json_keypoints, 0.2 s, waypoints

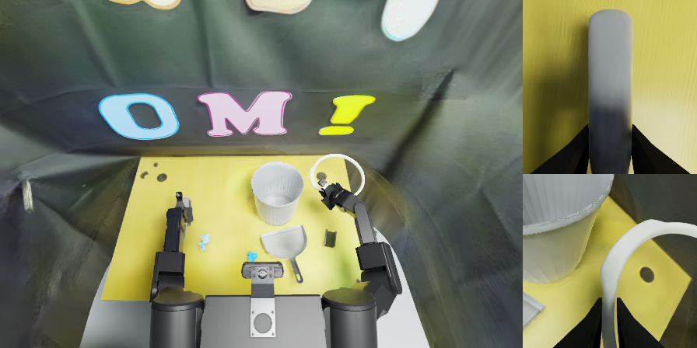R 561 -262 233, 68 39 -63, 67 -68 30, 13. L 527 365 81, 40 5 -91, 12 -99 0, 34. Camera -102 -6 1347, 56 1 -83, -1 -100 -2
{"right": {"points": [479.4, -308.9, 307.9, 549.5, -251.1, 227.9, 571.5, -273.6, 237.7]}, "left": {"points": [479.0, 359.9, 190.4, 530.5, 338.5, 80.8, 523.9, 392.2, 80.6]}}

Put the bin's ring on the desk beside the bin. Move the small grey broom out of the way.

{"right": {"points": [477.3, -308.7, 240.6, 543.4, -251.1, 157.5, 562.4, -269.3, 164.5]}, "left": {"points": [482.9, 399.3, 191.0, 534.6, 381.2, 81.6, 528.0, 429.2, 81.2]}}
